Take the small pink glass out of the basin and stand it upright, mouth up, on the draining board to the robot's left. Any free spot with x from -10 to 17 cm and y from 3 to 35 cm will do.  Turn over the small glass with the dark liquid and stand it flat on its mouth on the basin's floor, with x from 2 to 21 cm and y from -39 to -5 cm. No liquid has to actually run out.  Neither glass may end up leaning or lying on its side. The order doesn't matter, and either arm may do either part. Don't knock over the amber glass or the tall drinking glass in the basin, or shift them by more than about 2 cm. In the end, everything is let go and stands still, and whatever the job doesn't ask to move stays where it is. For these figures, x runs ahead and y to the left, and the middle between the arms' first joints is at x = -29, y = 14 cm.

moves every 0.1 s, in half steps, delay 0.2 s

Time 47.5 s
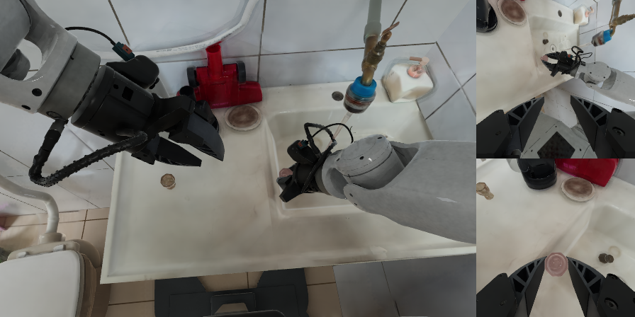C564 R520646310466588534571500570034e578531249 L487583291566575493574433493055e390542238

R429518472493488493500e425488532
R468508485497494495500e468496514
R492502497
hold
hold
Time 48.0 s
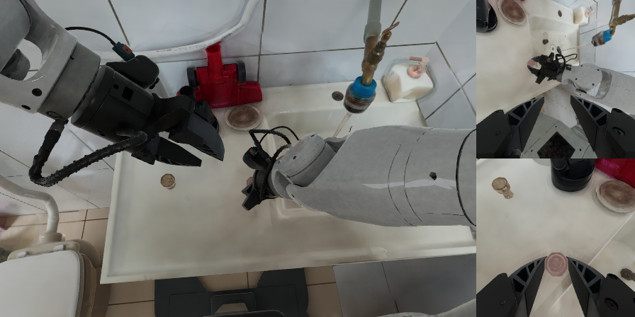C564 R506649306468591527565500576034e561527256 L487583291566575493574433493055e390542238

hold
R500504500
R500506500
R500506500
R500506500
R500508500
R500506500
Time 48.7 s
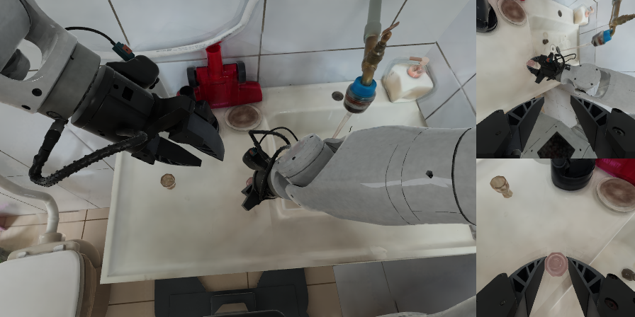C564 R506650306468591527565500576034e560527258 L487583291566575493574433493055e390542238

R500506500
R500508502
R500506502
R502506500
R502506500
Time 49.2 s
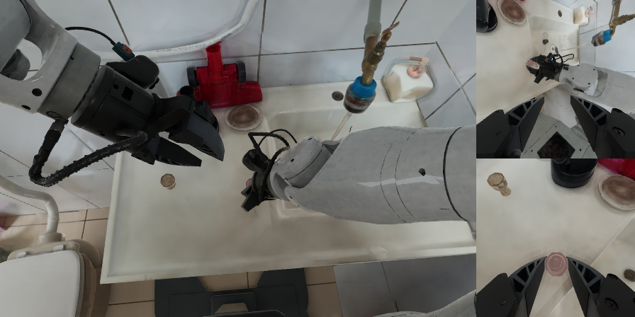C564 R506652306468591527565500576034e560528259 L487583291566575493574433493055e390542238

R502508500
R502508500
R500500500
R500500500
hold
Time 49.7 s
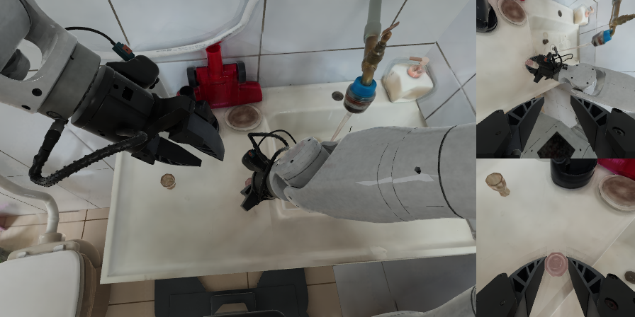C564 R505652307468590528565500576034e560528260 L487583291566575493574433493055e390542238

hold
R500502498500500500527
R500502498500500500527
R500500500500500500517
hold
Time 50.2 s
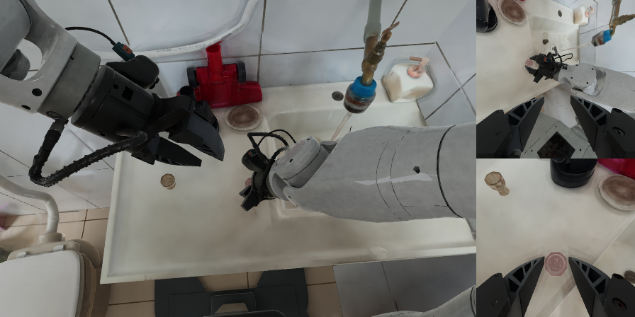C564 R506653306468591527565500576058e559528260 L487583291566575493574433493055e390542238

hold
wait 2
R502478498
R503454496
R509420493
R514398488
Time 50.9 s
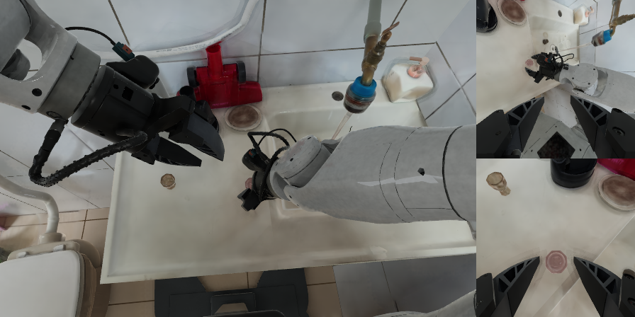C564 R506649306469591527565500576059e561527256 L487583291566575493574433493055e390542238

R508432497
R502476502
hold
hold
hold
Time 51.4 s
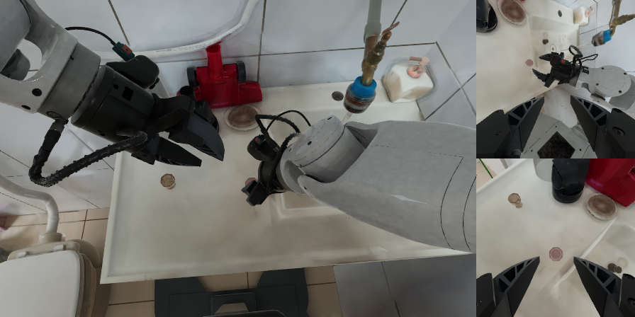C564 R508636304468591528565499576059e565523243 L487583291566575493574433493055e390542238

hold
hold
hold
hold
hold
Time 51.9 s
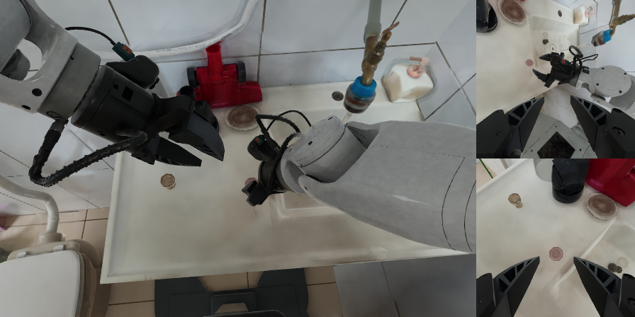C564 R508636304468591528565500576059e566523243 L487583291566575493574433493055e390542238

hold
hold
hold
hold
hold
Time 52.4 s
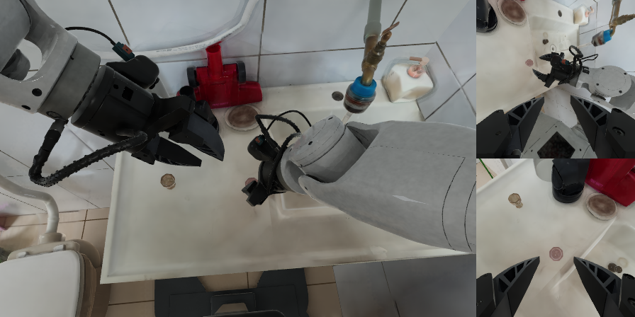C564 R508636304468591528565500576059e566523243 L487583291566575493574433493055e390542238

done
